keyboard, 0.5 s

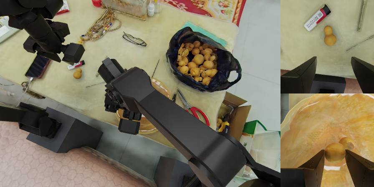R -19 494 153, 3 99 16, 19 -16 97, 27. L -284 441 312, 0 100 -1, 97 0 -26, 50. Camera 568, -1 92 38, 100 1 0

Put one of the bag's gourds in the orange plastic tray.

R> d1 f22 s1 z19 L> x1
